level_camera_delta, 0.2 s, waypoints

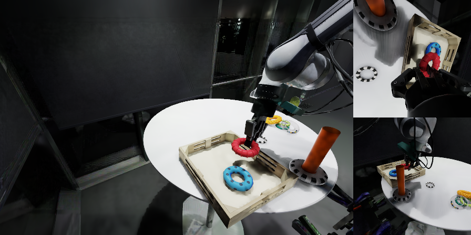R 269 354 427, -28 92 -28, -76 -39 -53, 28. Camera 445, -2 48 88, 100 4 0

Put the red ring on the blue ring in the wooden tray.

R487497468502497499472
